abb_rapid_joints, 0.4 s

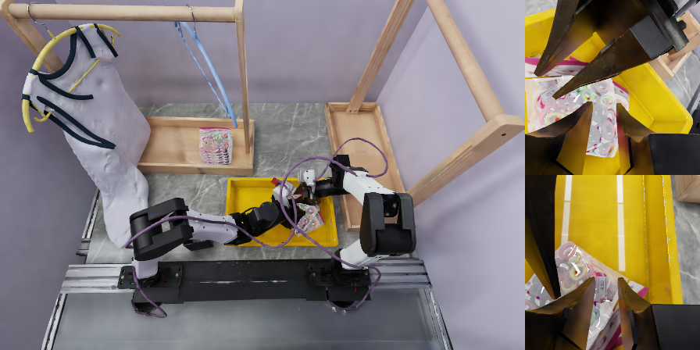R joints -1 90 45 -41 -64 -91, 253 -172 71, 4 90 -43, 100 0 9, 25. L joints -72 111 54 40 -15 -32, 196 -178 92, 55 -79 -28, -66 -61 43, 26. Camera -123 -39 936, 47 -2 -88, -1 -100 1
T_ROB_R: MoveAbsJ [-1.1,90.3,45.0,-40.7,-63.5,-90.7], vmax, fine, tool0;
T_ROB_R: g_MoveTo 25.1;
T_ROB_L: MoveAbsJ [-71.8,111.2,54.0,40.0,-14.9,-31.8], vmax, fine, tool0;
T_ROB_L: g_MoveTo 26.0;

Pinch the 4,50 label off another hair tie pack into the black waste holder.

T_ROB_R: MoveAbsJ [-1.3,92.5,45.2,-40.5,-63.4,-89.9], vmax, fine, tool0;
T_ROB_R: g_MoveTo 26.2;
T_ROB_L: MoveAbsJ [-71.8,112.9,52.8,41.5,-14.4,-31.2], vmax, fine, tool0;
T_ROB_L: g_MoveTo 1.3;
